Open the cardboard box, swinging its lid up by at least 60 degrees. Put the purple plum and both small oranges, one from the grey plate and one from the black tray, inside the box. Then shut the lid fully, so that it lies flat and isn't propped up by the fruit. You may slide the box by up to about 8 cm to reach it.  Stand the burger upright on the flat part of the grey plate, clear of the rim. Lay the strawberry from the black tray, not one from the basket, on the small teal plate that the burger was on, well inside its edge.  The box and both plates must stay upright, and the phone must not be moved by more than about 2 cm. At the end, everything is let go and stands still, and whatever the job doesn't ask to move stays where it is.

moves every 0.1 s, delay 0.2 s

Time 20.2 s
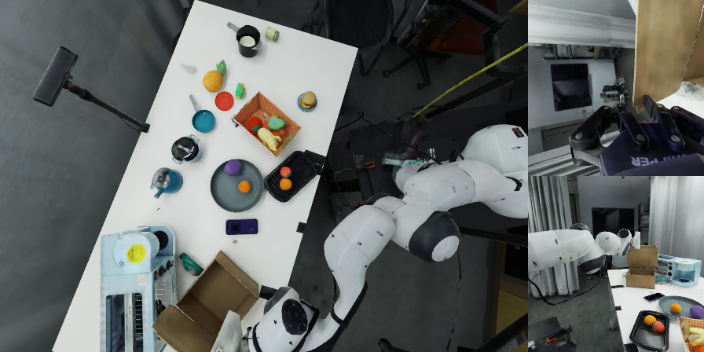C584 R465638119444535425521594528039e591622234

R507498490
R503498496
hold
R498500503
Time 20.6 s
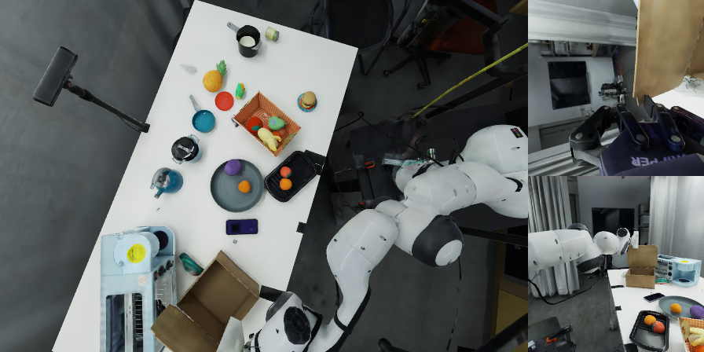C584 R468638116445536424521593529039e592622232

R499500503
hold
hold
hold
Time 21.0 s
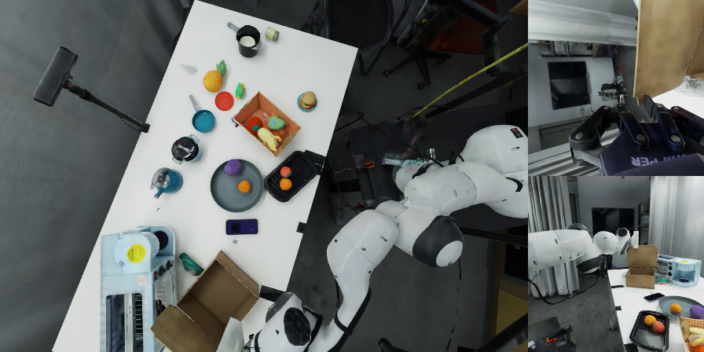C584 R467637116445536425521593530039e592622232

R509496511499500500507
R516491521499500500507
R521494528499503497508
R525500533500505492500
R525512529499509486500
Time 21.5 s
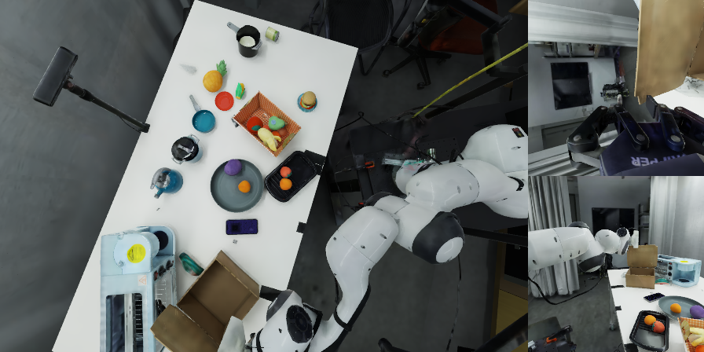C584 R468635119444534425521594527046e590617237

R525519523499513482500
R523523517498515481500
R521523513497516480500
R520521511495517480500
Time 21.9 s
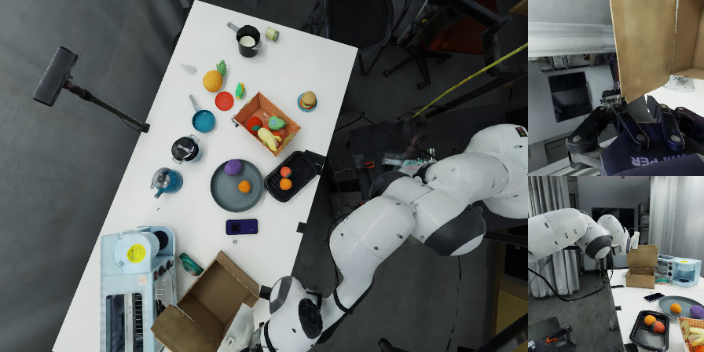C584 R471639126441541430535591524048e589605244

R519520510495518480500
R519521510495518480500
R519522510495518479500
R519525511496518479500
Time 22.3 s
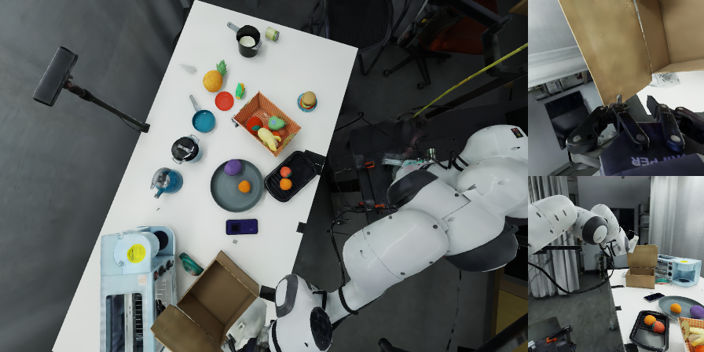C584 R474647130438551441557581510048e593595241

R519526511496518479500
R519527511496518479500
R520527510496518479500
R520528510497518479500
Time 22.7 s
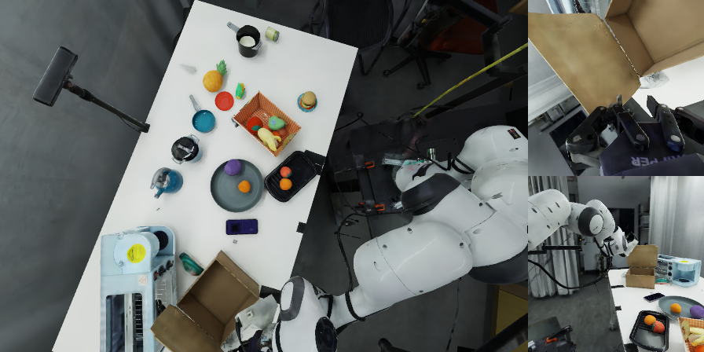C584 R476654134439561450573568494048e596591238

R520528509497518479500
R520527508497518479496
R519527507496518480500
R518527506496518480495
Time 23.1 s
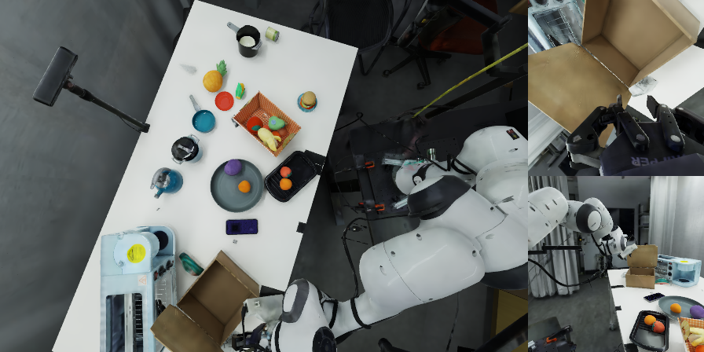C584 R479662138445572458583551477048e598589237

R517528505496518480500
R514528503497518480500
R512527500497518481500
R509526496496517482500
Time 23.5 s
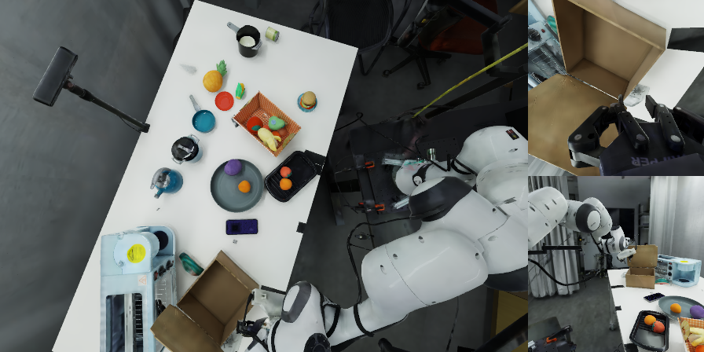C584 R482669141452580464586534462043e598589236

R505526492496515485500
R503525490496512487500
R501520489497508492500
R500518489497507493500
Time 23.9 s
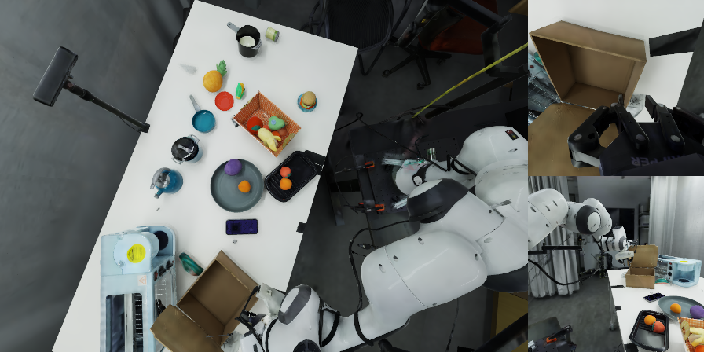C584 R485675144462587470583517447043e598591235

R500516489497507493500
R501516489497507493500
R501515488497507493500
R501516488497507493500
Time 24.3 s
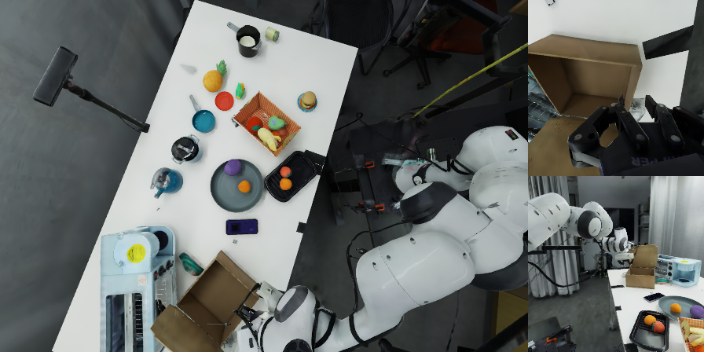C584 R485679144467590471580510440043e597594234

R501515488498506494500
R501512489498504496500
R500510489498502497500
R501508490
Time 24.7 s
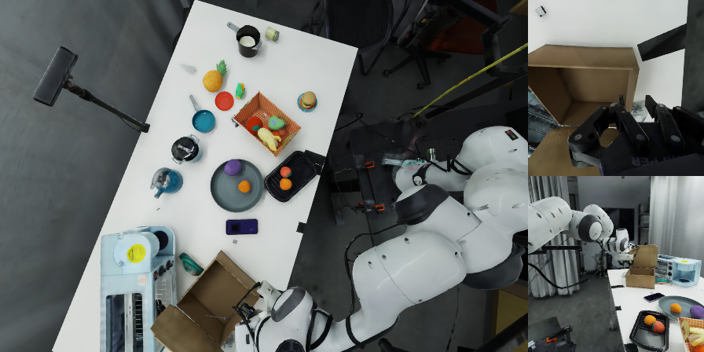C584 R485681144471591472576505435043e596597233

R501507490
R502507490
R502507491
R501506492
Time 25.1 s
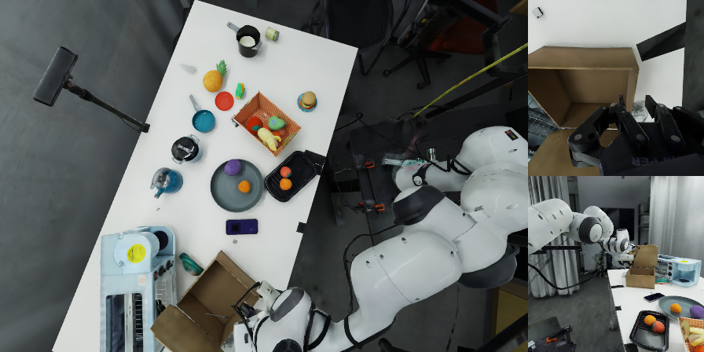C584 R485682143471591471576503435043e596599233

R500504495
R499502498
hold
hold
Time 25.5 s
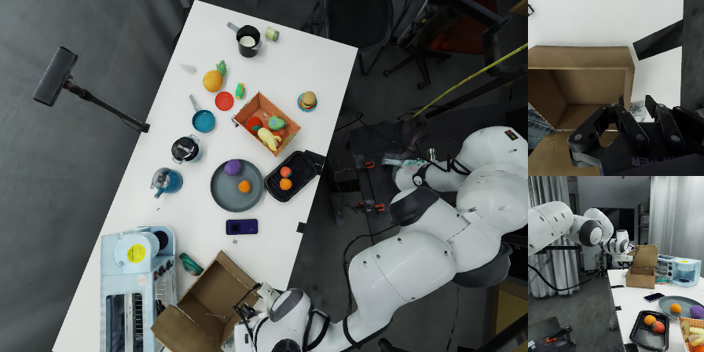C584 R485684141473591470576501435043e595601232

hold
hold
hold
hold
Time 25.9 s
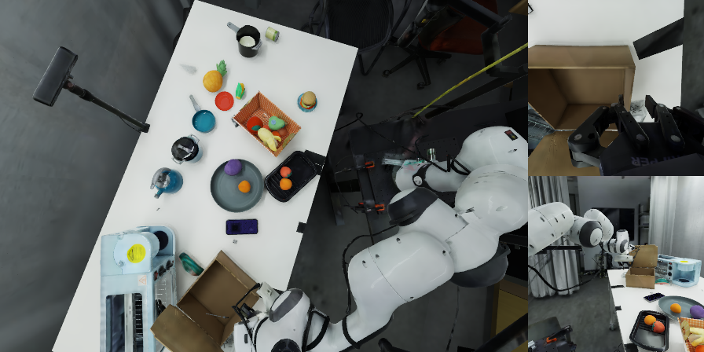C584 R485684141472591470575501434043e595602232

R502511501
R502523502
R502531502
R502534502
R499526501
R497518500
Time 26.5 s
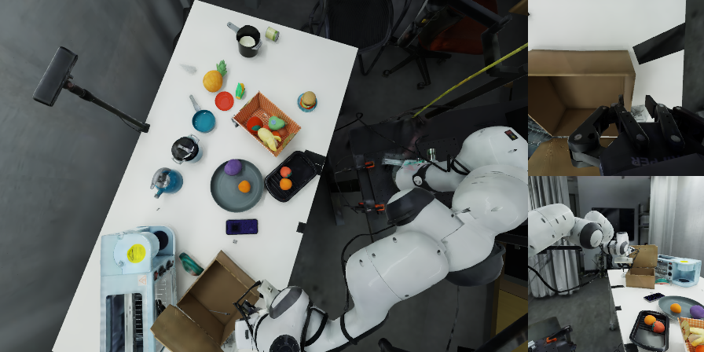C584 R486689142474592471576501435043e595604231

R496509500500500503494
R495503500500500503494
R495500500500500503491
R495500500499500503500
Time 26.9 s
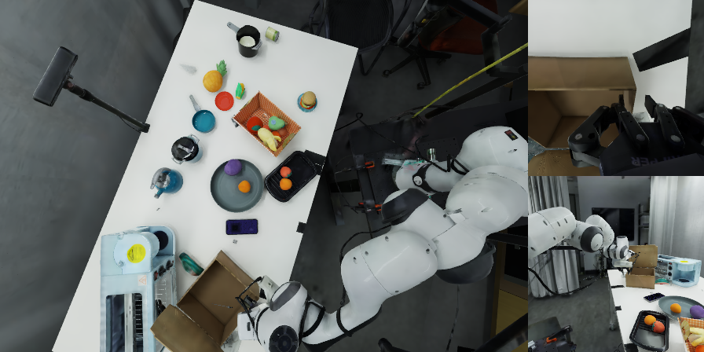C584 R487695142474592471576501435039e594607231

R495500500499500503490
R495501500499500503494
R497501500500500502481
R499500500500500501486
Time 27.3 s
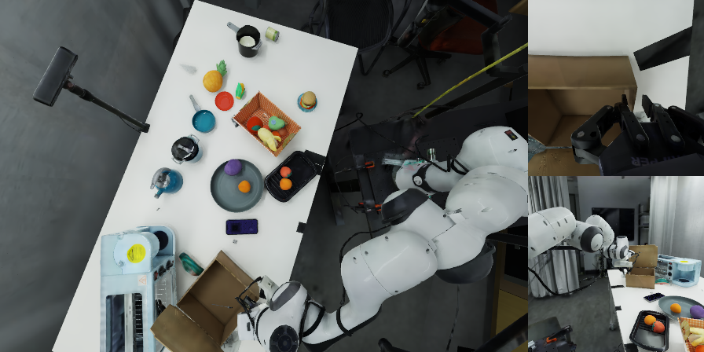C584 R486695142473592471576501435029e594607231

R500499500500500501476
R501497500500500500487
R501496501500500500488
R501494501500500500495
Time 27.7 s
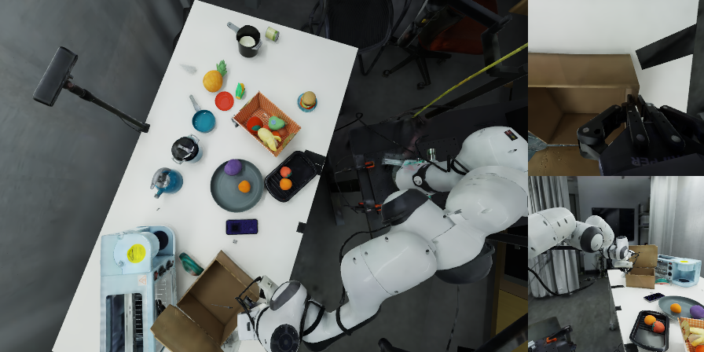C584 R485695142472591471576503435009e594607231

R501492501500500500495
R501489501500500500495
R507489503
R513489504
R525489507
R535490511501501499495
R545489516
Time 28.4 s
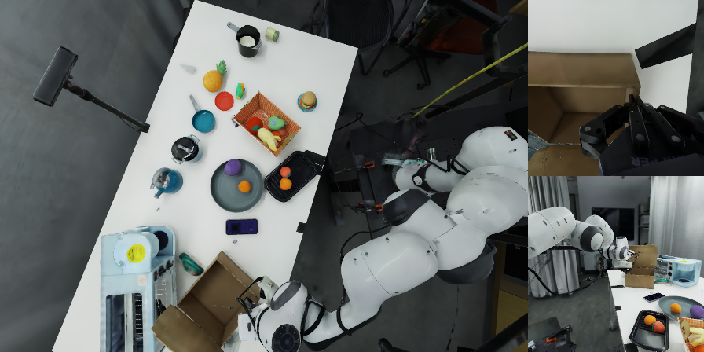C584 R486695141471591470576503435006e595606231

R552490520502502498495
R551489523502502498495
R548489524502502498495
R538489522
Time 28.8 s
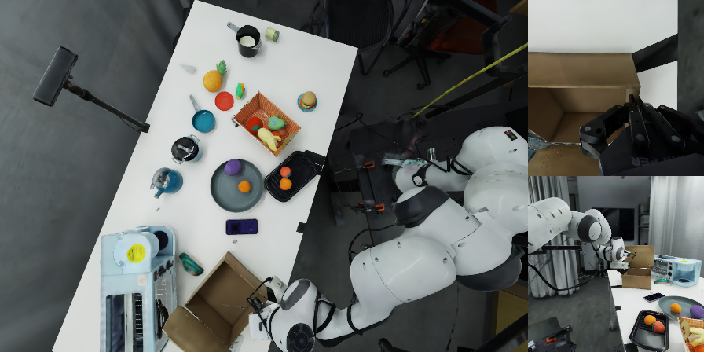C584 R495695141470591470575502434006e597597232

R530490520
R520493516
R514496513
R510496511
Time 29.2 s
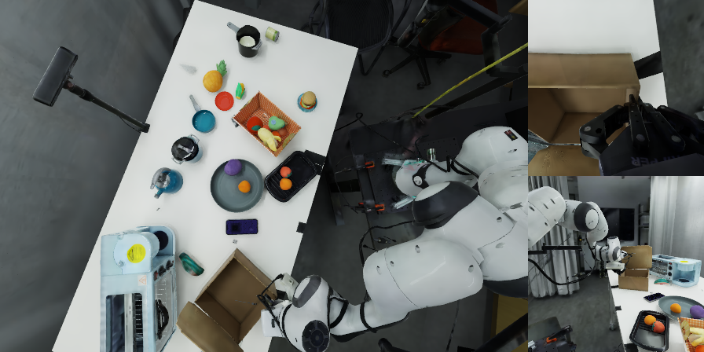C584 R503694144471591471574502433006e600588234

R509497509
R508496509
R508496509
R508496509501501499529
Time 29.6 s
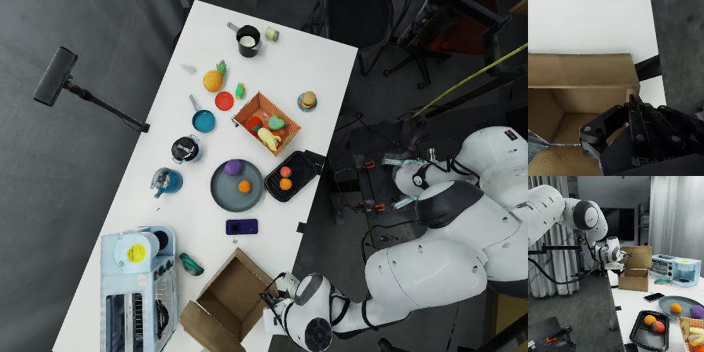C584 R504695145471591471574502433006e600587235

R508496509501501499529
R508496508501500499528
R506495505501500500518
R503496502500500500508
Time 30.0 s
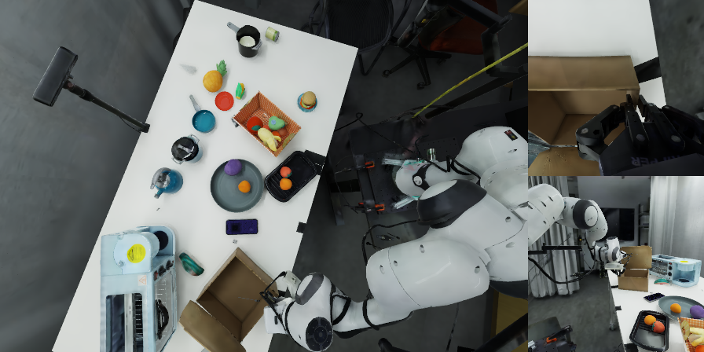C584 R505695146471591471574502433022e601585235

R502498499
hold
R499501498
R498502498
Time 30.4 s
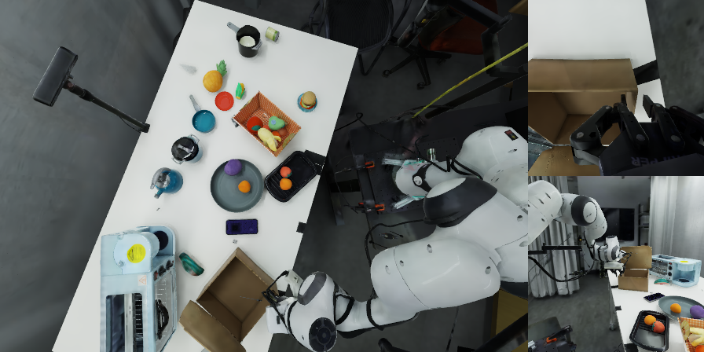C584 R507693148471592472574503433035e601583236

R498501498
R498501498
R498501498
R498493498
R498485498
R499472498
R499462498
R501468499
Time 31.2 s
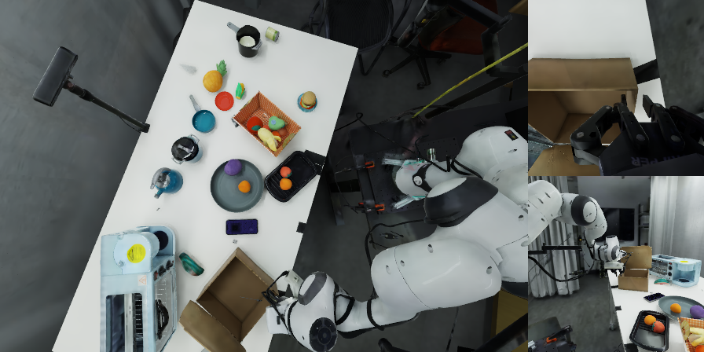C584 R506692147471591471574503433035e602582236

R504480501
R505491502
R506499502501500497500
R506501502501500497500
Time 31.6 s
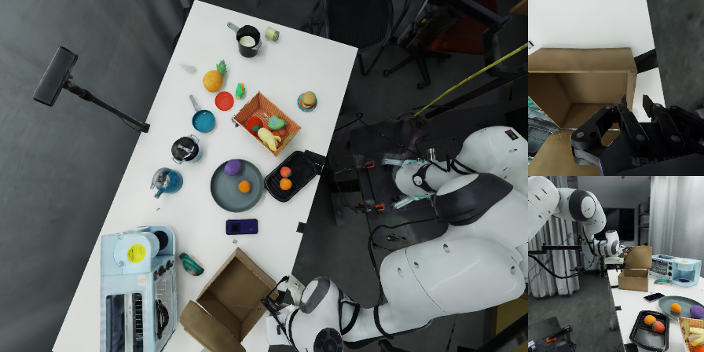C584 R505683146469590471574504433035e603579237

R506501502501500497500
R505500501
R504499501
R502498501
